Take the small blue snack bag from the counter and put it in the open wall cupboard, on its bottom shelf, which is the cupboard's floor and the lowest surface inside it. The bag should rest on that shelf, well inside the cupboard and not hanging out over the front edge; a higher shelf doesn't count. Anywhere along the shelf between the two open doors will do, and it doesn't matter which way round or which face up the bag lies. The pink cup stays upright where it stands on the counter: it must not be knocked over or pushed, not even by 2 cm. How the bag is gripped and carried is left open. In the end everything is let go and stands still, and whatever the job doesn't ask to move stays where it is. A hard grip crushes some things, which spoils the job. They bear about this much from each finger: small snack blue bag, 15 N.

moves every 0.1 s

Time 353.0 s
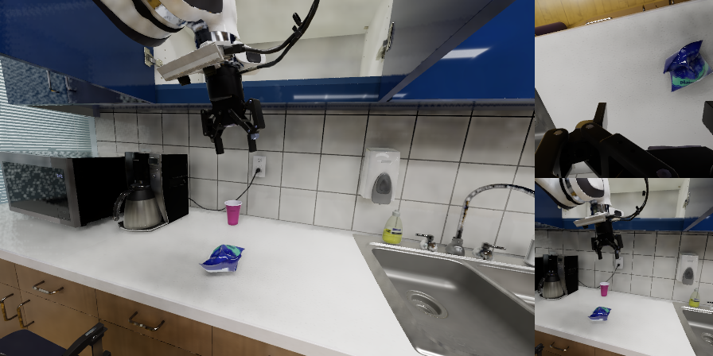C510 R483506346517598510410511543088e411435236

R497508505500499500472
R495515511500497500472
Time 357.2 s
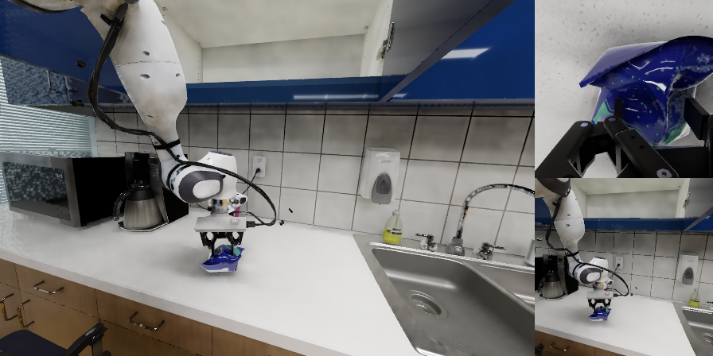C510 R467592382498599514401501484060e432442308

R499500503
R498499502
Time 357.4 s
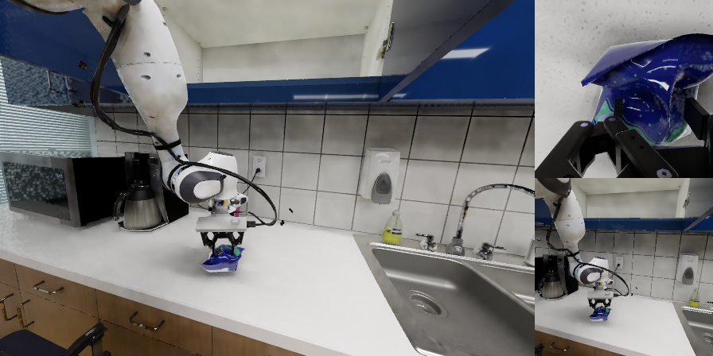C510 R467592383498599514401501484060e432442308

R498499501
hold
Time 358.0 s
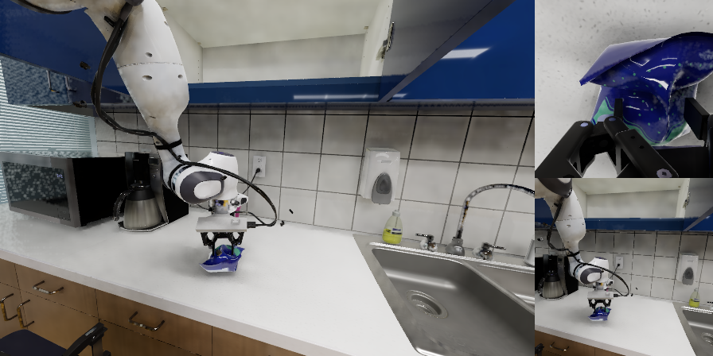C510 R467592383498599514401500484059e433442308

R499499500500500500460
R499498500500500500460
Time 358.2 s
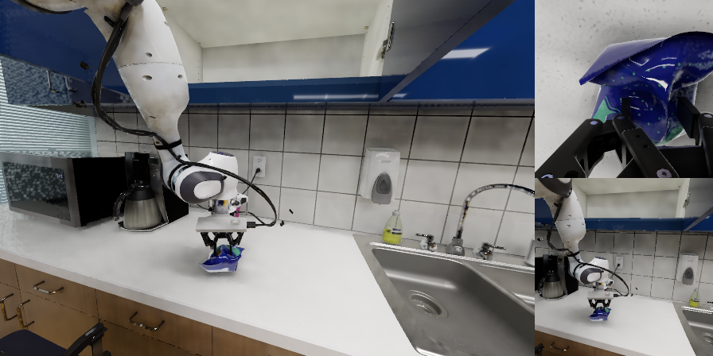C510 R467592383498599514401500484043e433442308

R499498500500500500466
R499498499500500500475
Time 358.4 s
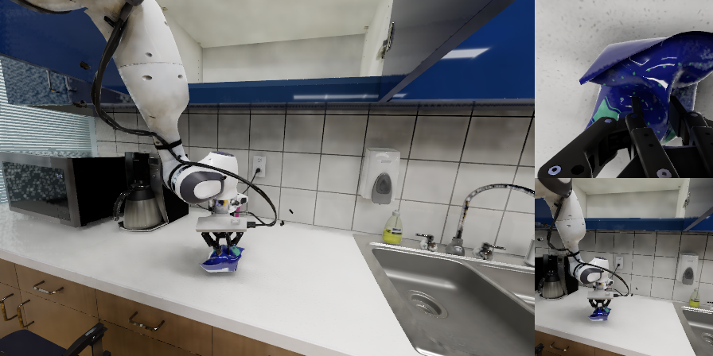C510 R467592383498599514401500484025e433442308

R499498499500500500484
R499498499500500500493
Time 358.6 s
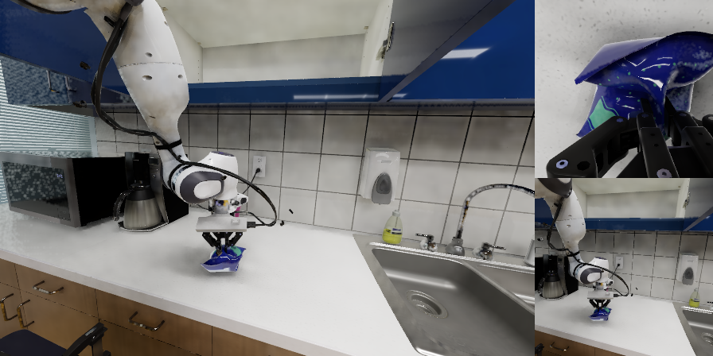C510 R467592383498599514401500484014e433442308

R499498499
R499492499
R499487499
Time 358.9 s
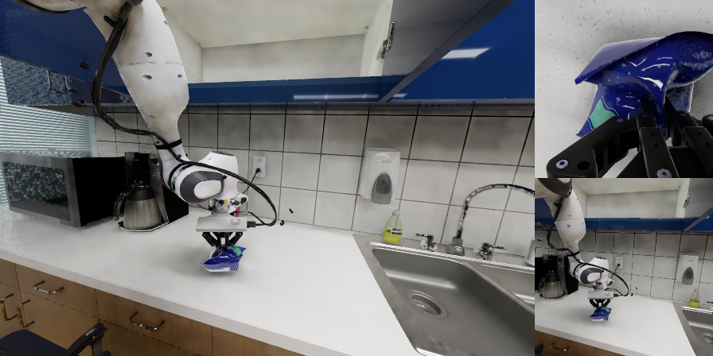C510 R467591383498599515401500484014e433442308

R499473497
R498461493
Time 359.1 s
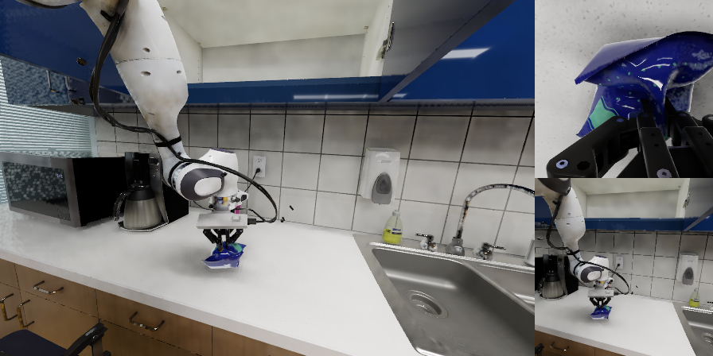C510 R467590384498599516401501484014e432441307

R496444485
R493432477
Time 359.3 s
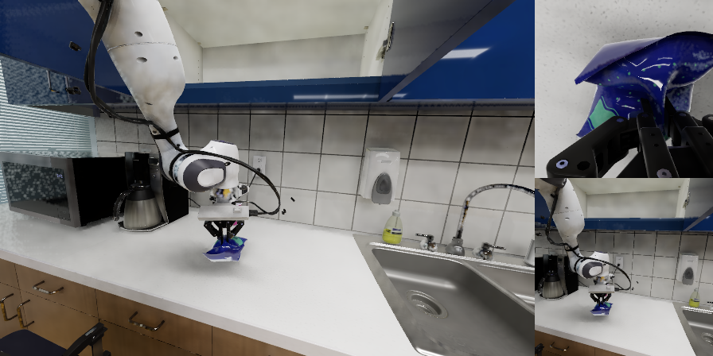C510 R468581385498599516401501483014e431438300

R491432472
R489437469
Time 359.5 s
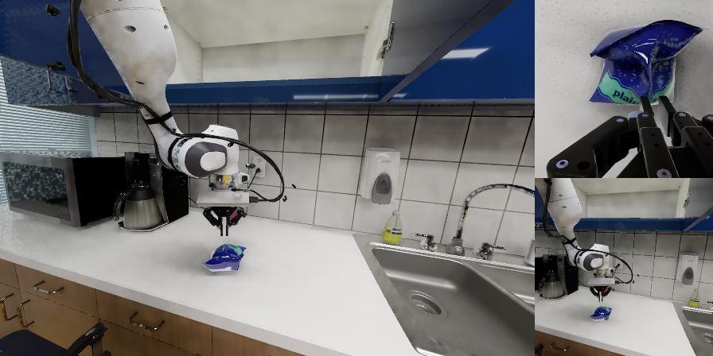C510 R468571383498599516402501483014e430434291

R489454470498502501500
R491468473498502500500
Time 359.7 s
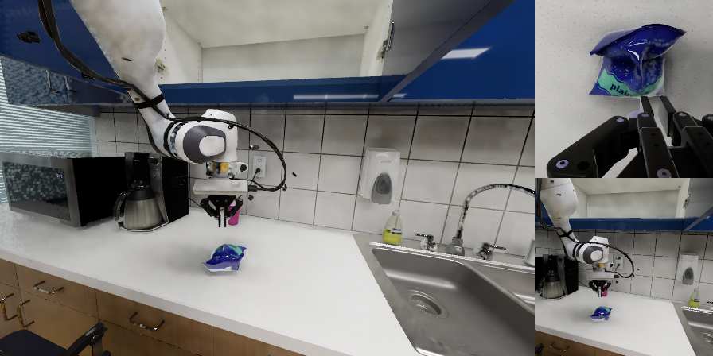C510 R466563380498599517402501483014e428431283

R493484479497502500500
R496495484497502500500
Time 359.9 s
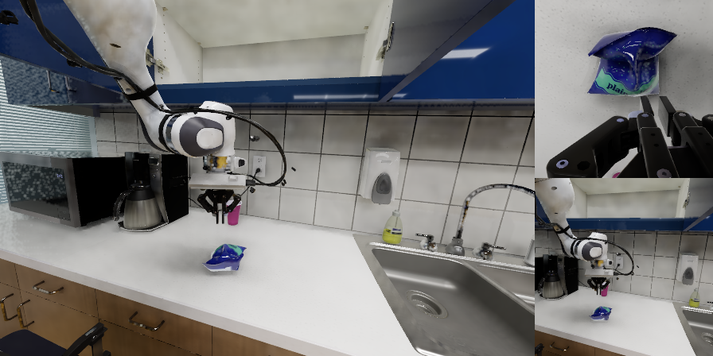C510 R465560378498598517402501483014e428430278

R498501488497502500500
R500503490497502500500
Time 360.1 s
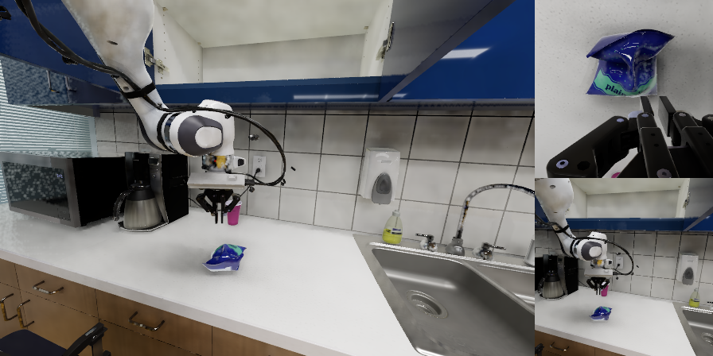C510 R465560378497598517402500483014e428430278

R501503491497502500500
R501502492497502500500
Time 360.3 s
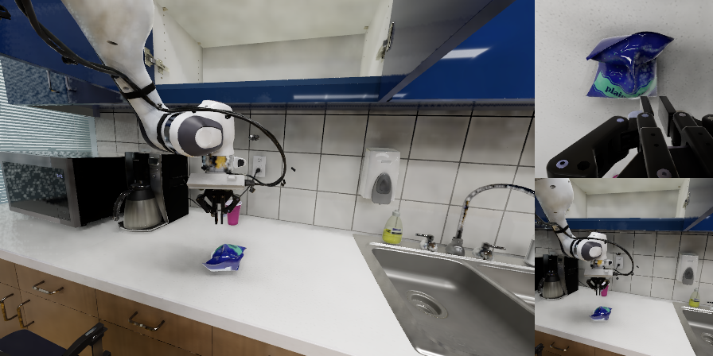C510 R465560377498599516401500483014e428430278

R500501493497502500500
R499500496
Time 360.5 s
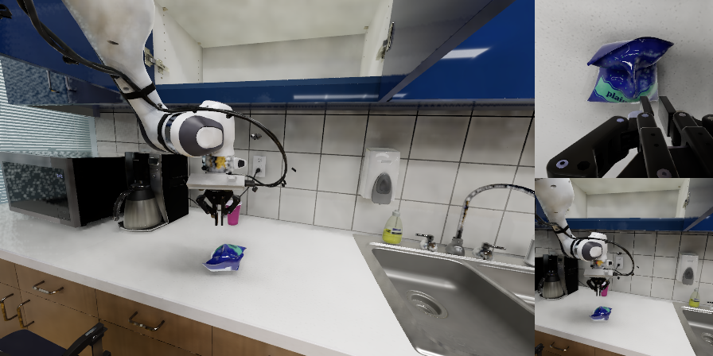C510 R465561376498599515401500484014e428430277

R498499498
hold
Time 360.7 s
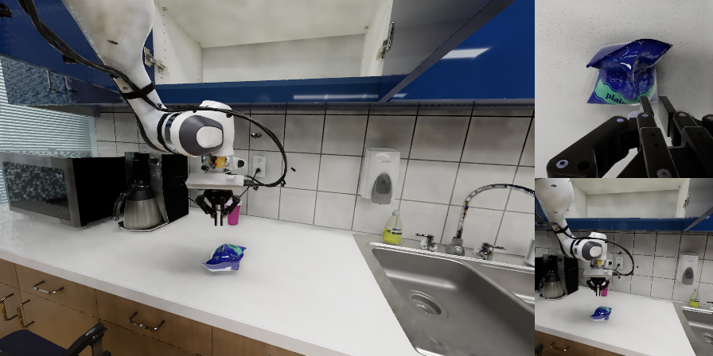C510 R465561375498599514401500485014e428430277

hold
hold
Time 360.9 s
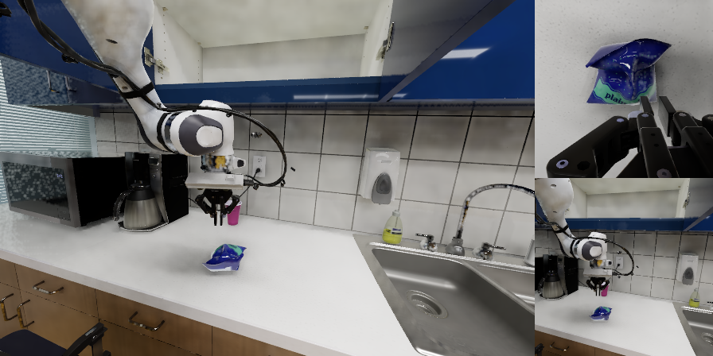C510 R465560375498599514401500485014e428430277

hold
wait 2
R503509505500499500540
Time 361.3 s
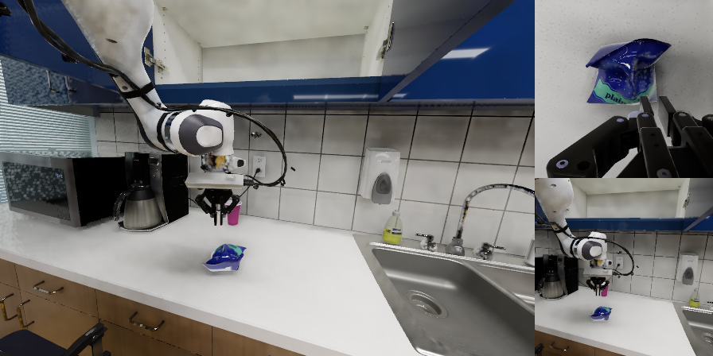C510 R465560375498599514401500485015e428430277

R505518510501499500540
R509532518501499500540
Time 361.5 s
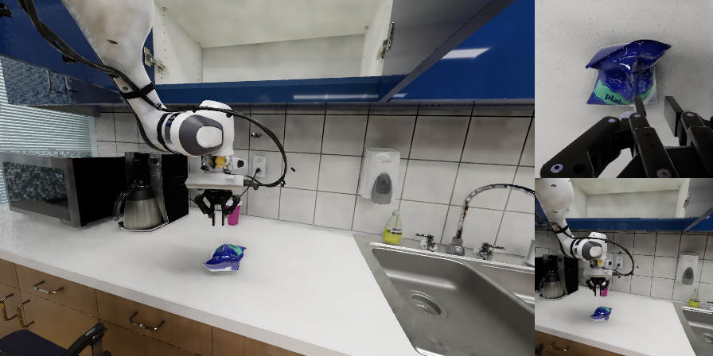C510 R465561375498599514401500485029e428430278

R513545526501498500535
R514556528501497499526
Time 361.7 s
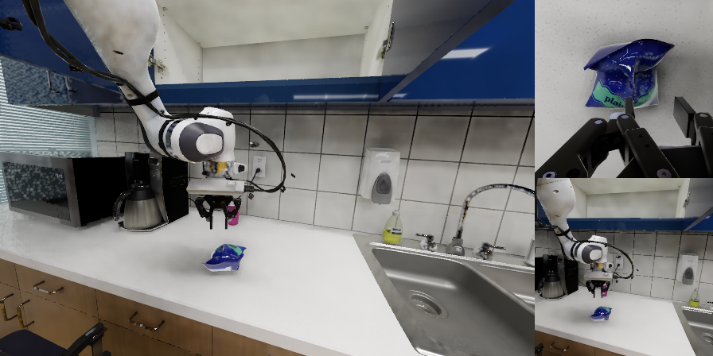C510 R465566377497599514401499485047e429431283

R514563529501497499517
R511562526501497499509
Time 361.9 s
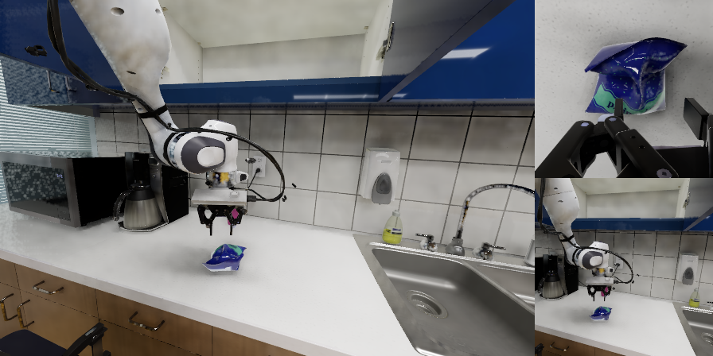C510 R467573379497599514401499484059e429434291

R508558523
R507550520
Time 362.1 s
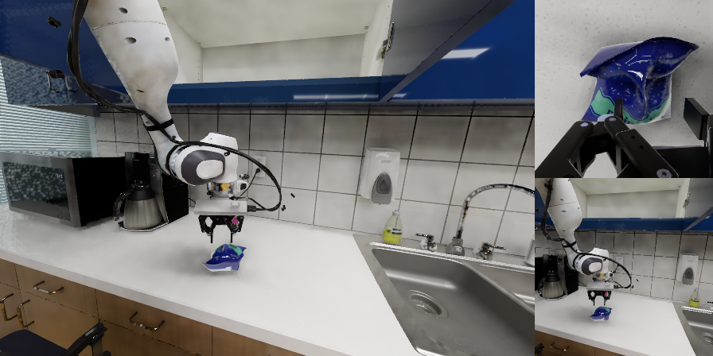C510 R466581381497599513401499484060e430436298

R508543517
R509534514
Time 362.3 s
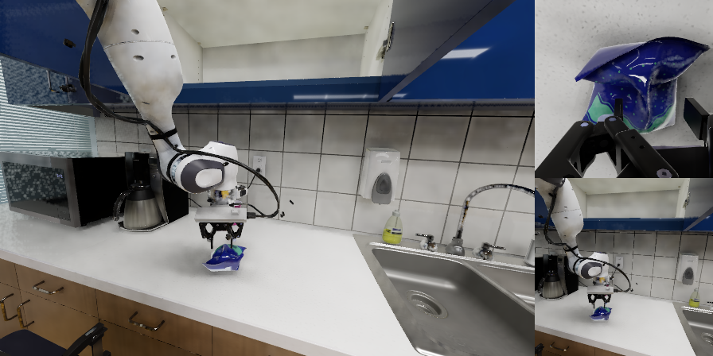C510 R466586382497599513401499483060e431439303

R509527513
R508519511
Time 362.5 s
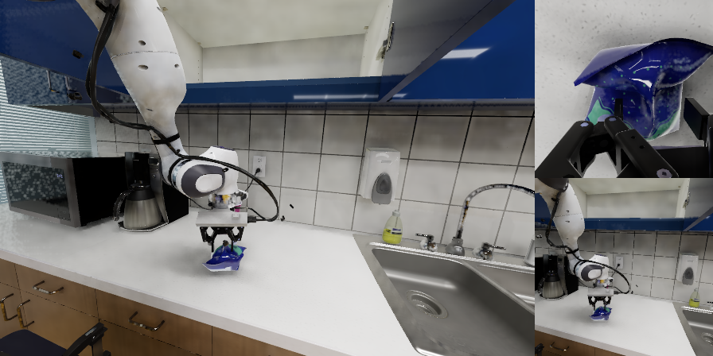C510 R467589382497599513401499483060e432440305

R507513510
R506510510
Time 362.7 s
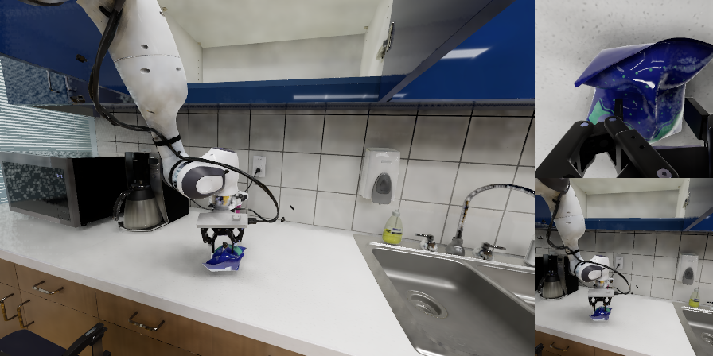C510 R467589382497599513401499483060e432441306

R505509509
R505509509
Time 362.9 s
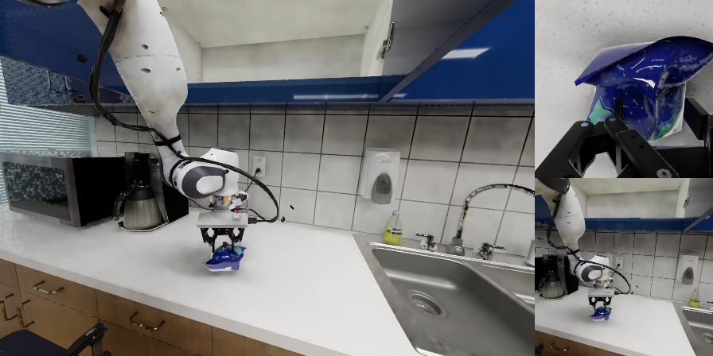C510 R467589383497599513401499483060e432441306

R505509508
R505509506
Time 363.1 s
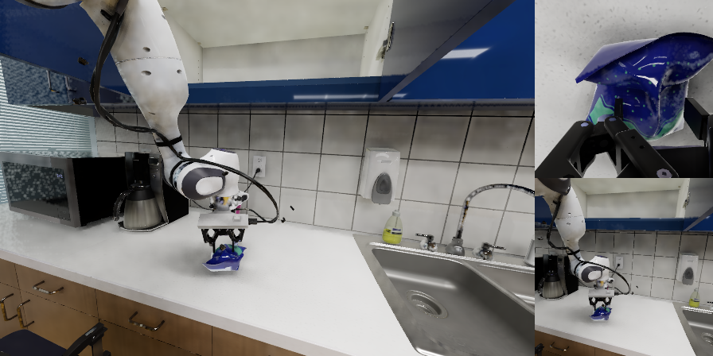C510 R467590384497599514401500483060e432441307

R504507504
R503504503
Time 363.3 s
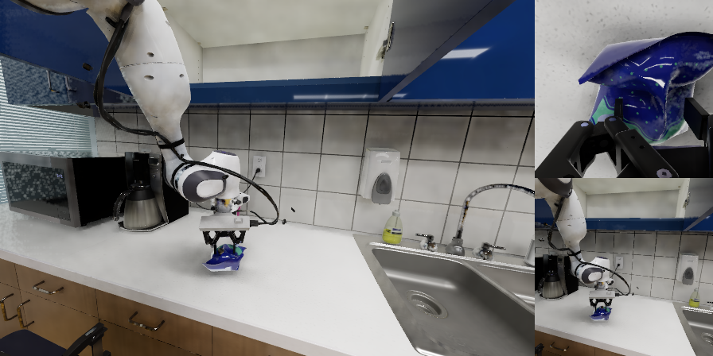C510 R468592384497599515402500482060e433442308

R501501502
hold
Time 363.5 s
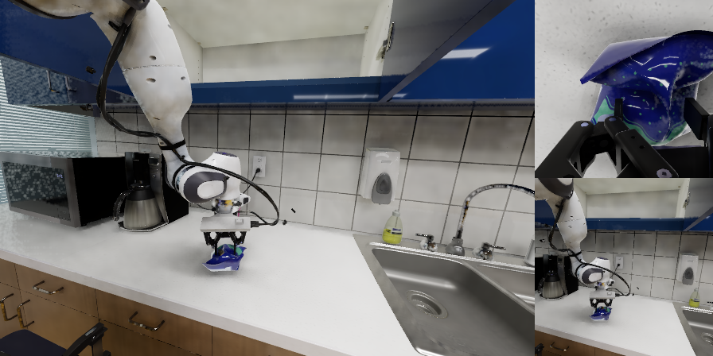C510 R469592385497599515402500482060e433443309

R499498500
R499498499
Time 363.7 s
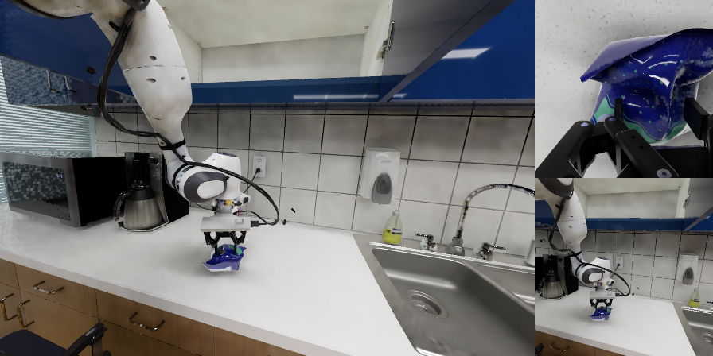C510 R469592385497599515402500482060e433443309

R499498498
R499498498
R499498498
R499498498
R499498498
R499498498
R499498498
R499498498
R499498498
R499498498
R499499498
R499499498
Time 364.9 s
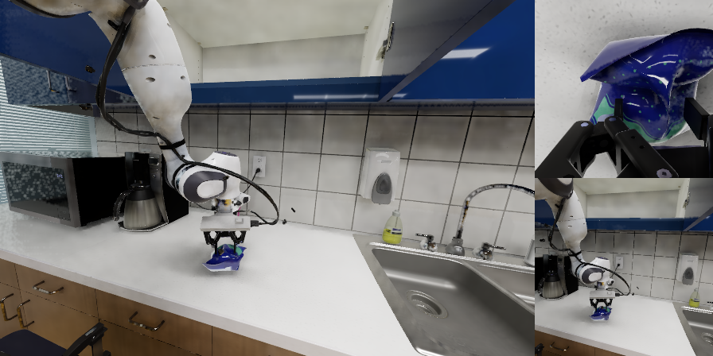C510 R469592385497599515402500482060e433443309

hold
hold
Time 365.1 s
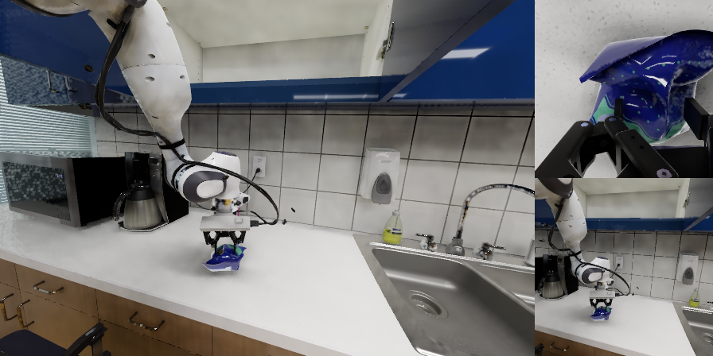C510 R468592385497599515402500482060e433443309

R500500500500500500460
R500500500500500500460
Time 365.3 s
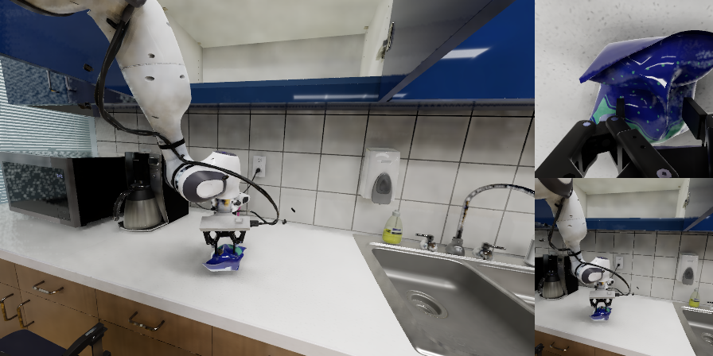C510 R468591384497599515402500482052e433442308

R500500500500500500460
R500500500500500500466
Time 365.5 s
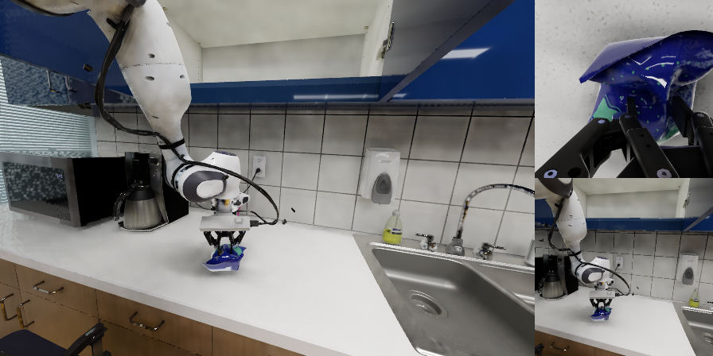C510 R468591384497599515402500482034e433442308

R500500500500500500474
R500500501500500500484
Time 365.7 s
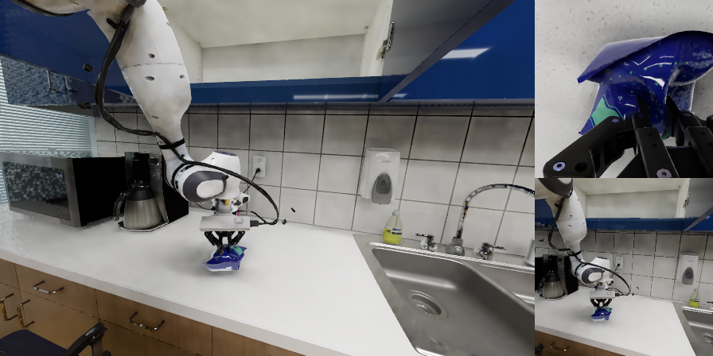C510 R468591384497599515402500482017e433442308

R500500501500500500493
hold
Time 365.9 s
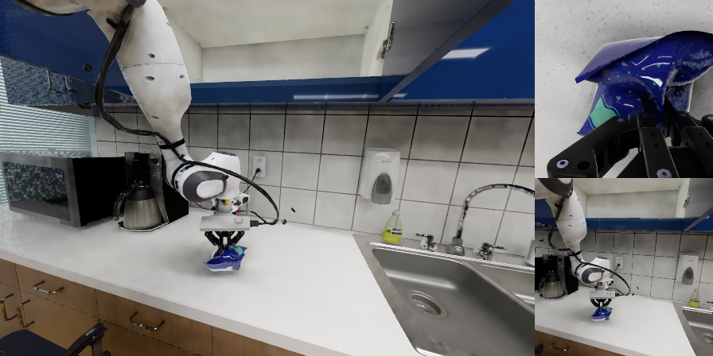C510 R468591384497599515402500482013e433442308

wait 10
R500501500500500500506
R500501501500500500506
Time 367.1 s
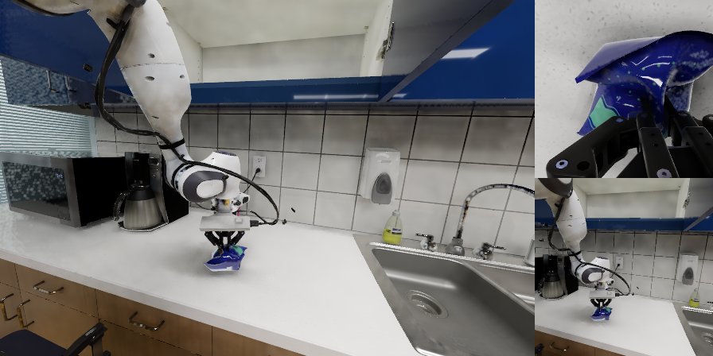C510 R468591384497599515402500482017e433442308

R500501501500500500505
hold
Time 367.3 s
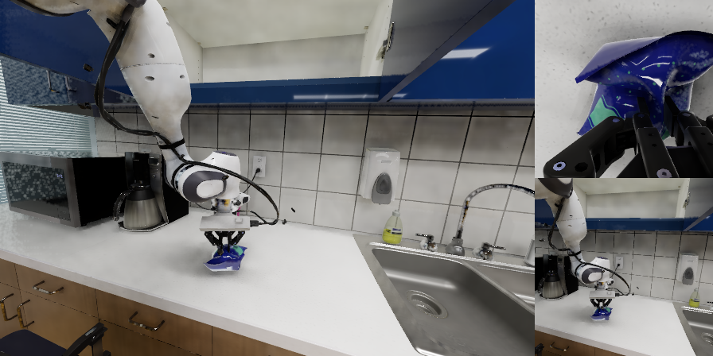C510 R468591384497599515402500482020e433442308

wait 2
R500501501500500500491
R500501501500500500491
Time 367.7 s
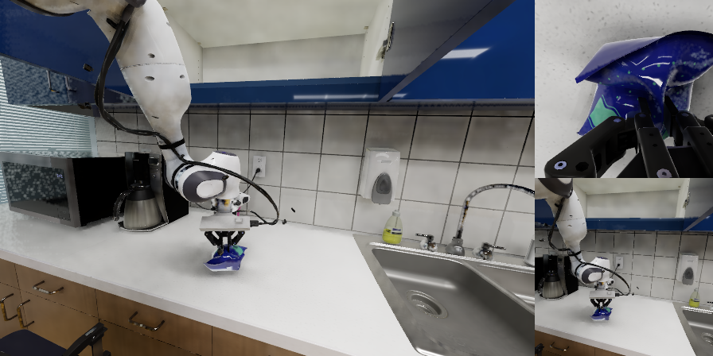C510 R468591384497599515402500482014e433442308

R500501501500500500493
hold
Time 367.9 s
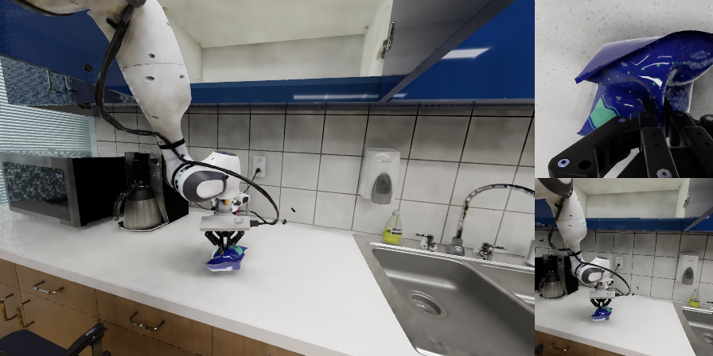C510 R468591385497599515402500482011e433442308

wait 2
R500495500
R500489500
R499475498
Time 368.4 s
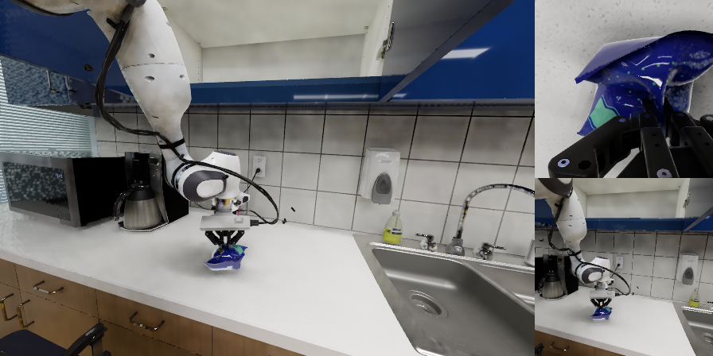C510 R468591385497599516402500482011e433442308

R499461495
R497441488
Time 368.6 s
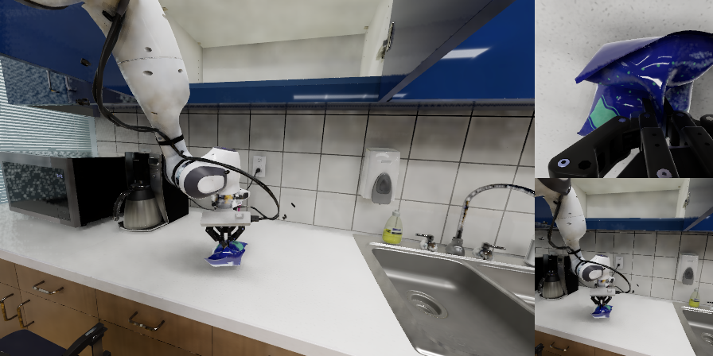C510 R469587386498599516402501481011e432441305

R495427480
R493427473
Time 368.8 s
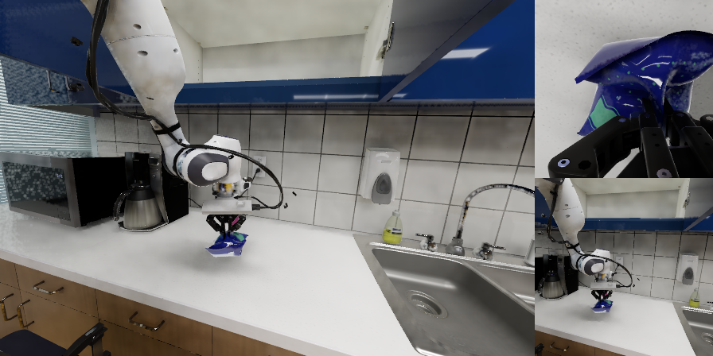C510 R469577387498599516402501481011e431437299

R491433467
R491450467
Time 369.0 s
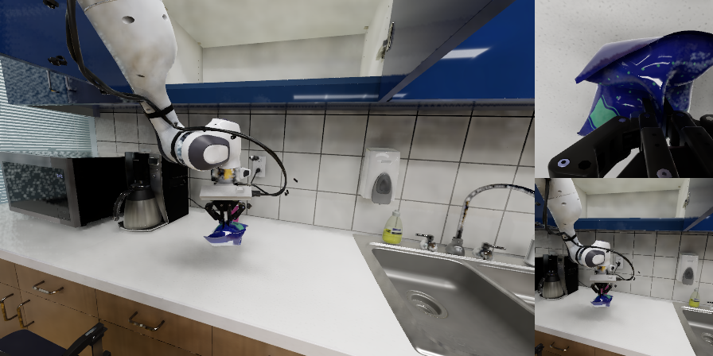C510 R468567384497599517402500481011e430433290

R492465470
R494481476498502500500
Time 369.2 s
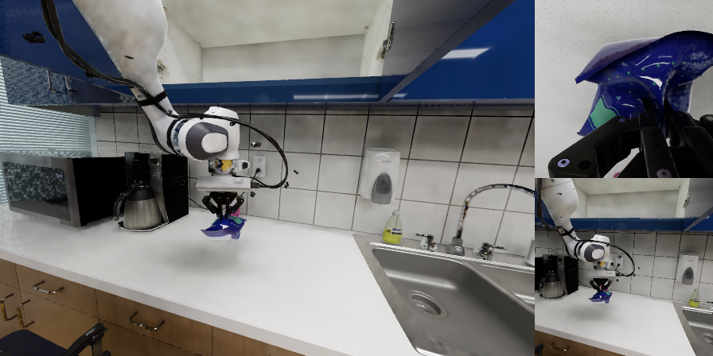C510 R467562382497598517402500481011e429431283

R496492481497502499500
R499498484497502499500
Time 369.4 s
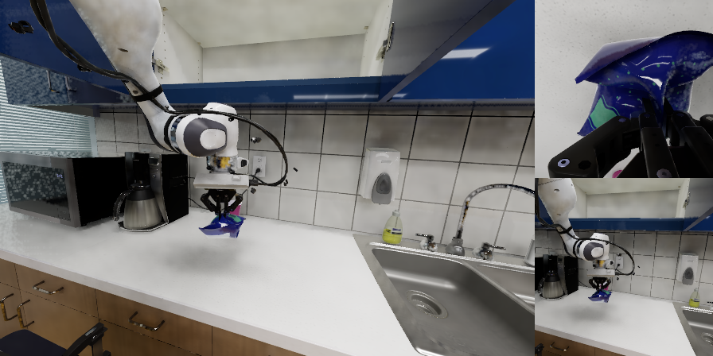C510 R467560381497598517402500482011e428431281

R500500487497501499500
R500500488
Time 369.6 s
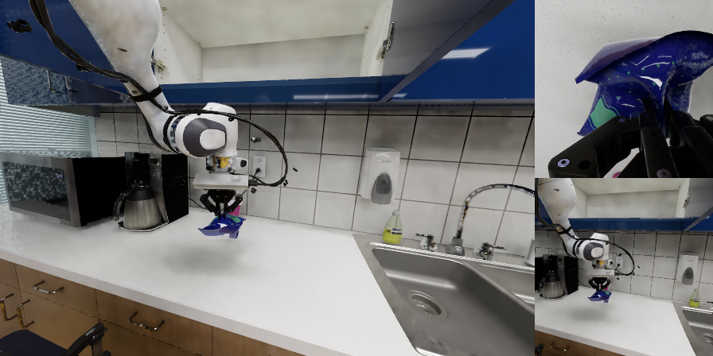C510 R466561380497599517402500482011e428431281

R500499489
R500498490
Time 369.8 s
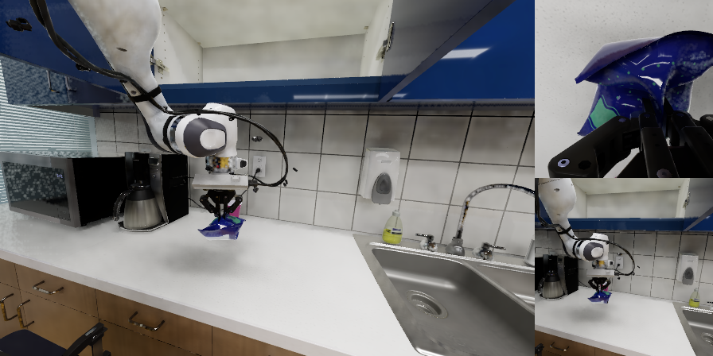C510 R467561379498599515402500482011e428431280

R500498493
R499498496
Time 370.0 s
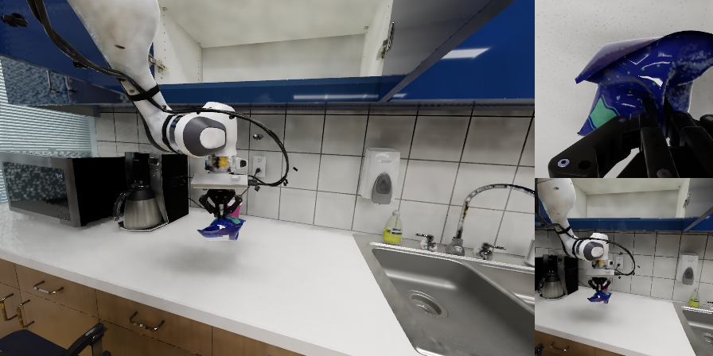C510 R467561378498599515402501482011e428430279

R499498499
hold
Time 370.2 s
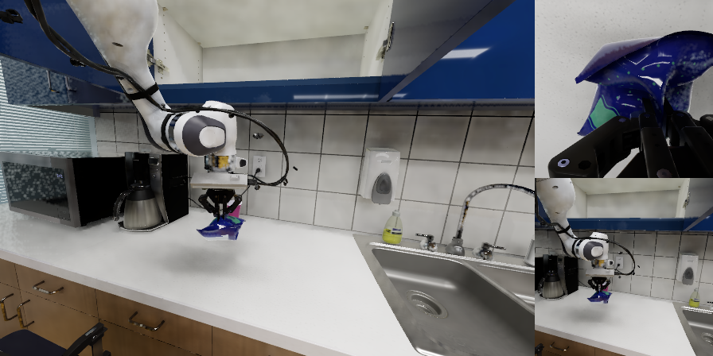C510 R467560377498599515402500483011e428430279

hold
hold
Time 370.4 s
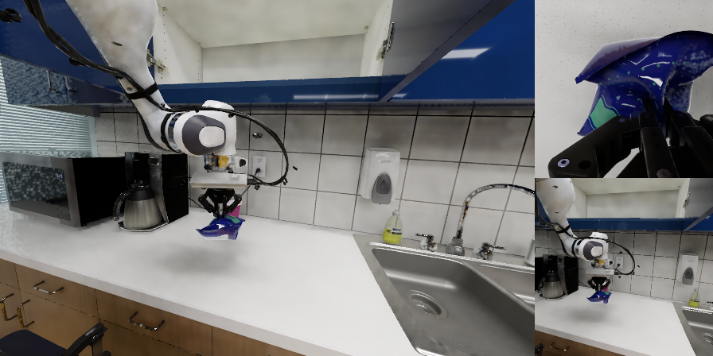C510 R466560377498599515402500482011e428430278

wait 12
R501490501501501500500
R501479500
R501459499504503500500
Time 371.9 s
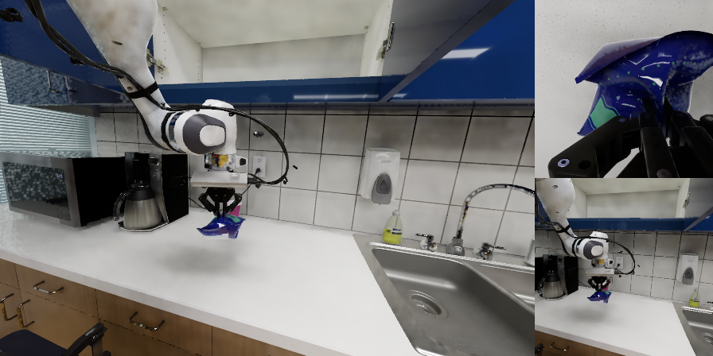C510 R467558378498599515401501483011e428430277

R500440498506504500500
R499420495509506500500
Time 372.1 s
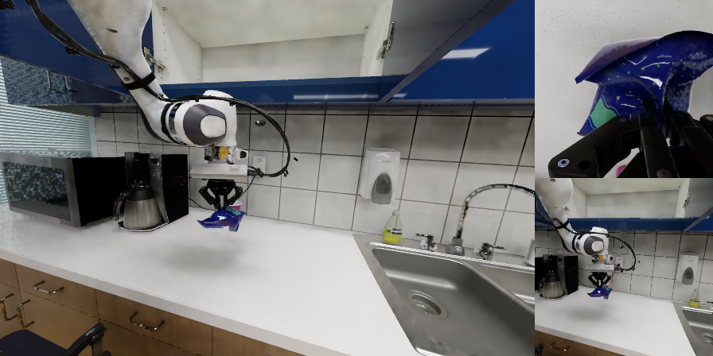C510 R467551379498598518401501485011e427430273

R499406492511508500500
R499398489513509499500
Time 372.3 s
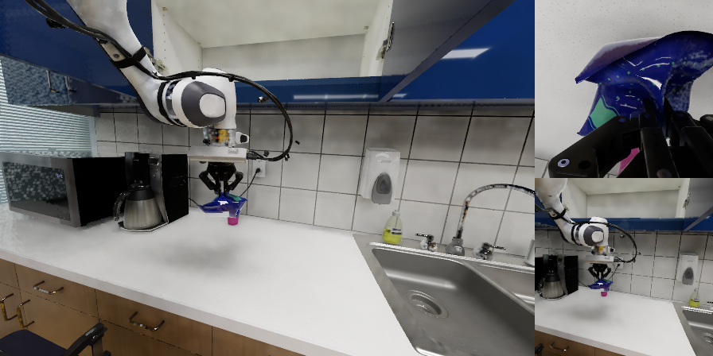C510 R467538379499597523401502489011e426429263

R498396488514510499500
R497397487515511498500
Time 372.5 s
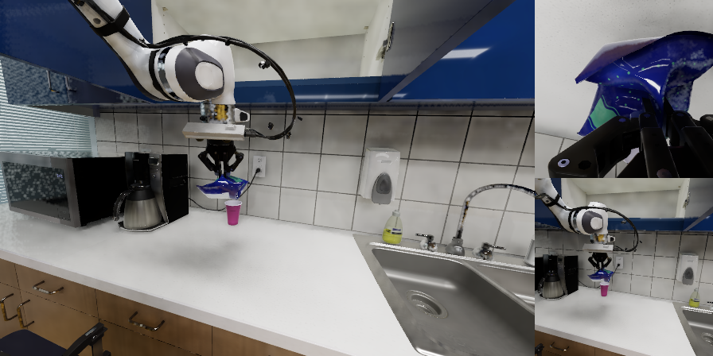C510 R467523379500595530400502494011e423430253

R496400488515512498500
R497402489515512498500
